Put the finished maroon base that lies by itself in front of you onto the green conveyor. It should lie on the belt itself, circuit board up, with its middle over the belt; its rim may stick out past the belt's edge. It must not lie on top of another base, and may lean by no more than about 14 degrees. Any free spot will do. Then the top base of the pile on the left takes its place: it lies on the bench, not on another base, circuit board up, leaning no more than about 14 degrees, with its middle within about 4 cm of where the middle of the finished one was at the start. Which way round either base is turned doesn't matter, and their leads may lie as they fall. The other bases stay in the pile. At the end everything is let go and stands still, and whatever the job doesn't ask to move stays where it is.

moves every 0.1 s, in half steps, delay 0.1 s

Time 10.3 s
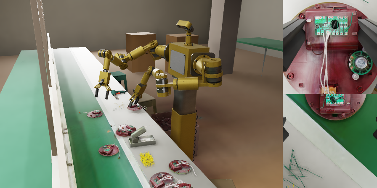C521 R418695726484594469411500546089e460640808 L482710734464588530564500577057e534623640

hold
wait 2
L501508503
L501514503
L502520501
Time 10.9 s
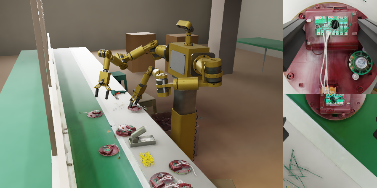C521 R418695726484594469411500546089e460640808 L482712735465589530564500576057e534624641

L502522501
L502520501
L502516501
L500508500
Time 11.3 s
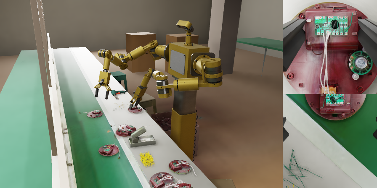C521 R418695726484594469411500546089e460640808 L482716735465589530565500576057e535626642

hold
hold
hold
hold
L500500500500500500535
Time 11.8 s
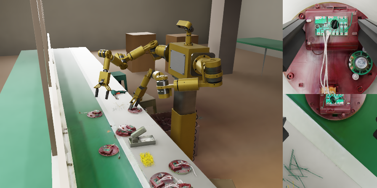C521 R418695726484594469411500546089e460640808 L482716735465589530565500576057e535626642

L503498499500500500535
L506488496500500500531
L510478491500500500512
L521450478
